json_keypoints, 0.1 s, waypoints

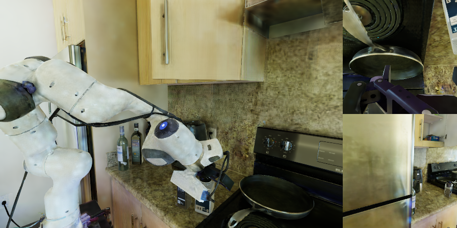R 463 -386 202, 69 -3 -72, 5 100 1, 87. Camera -38 -734 546, 61 78 -14, 78 -62 -1
{"arm": {"points": [380.1, -382.5, 288.5, 460.7, -439.4, 201.6, 465.8, -332.4, 202.2]}}

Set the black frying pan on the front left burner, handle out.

{"arm": {"points": [401.9, -421.3, 279.7, 483.7, -478.3, 194.1, 488.3, -371.2, 194.3]}}
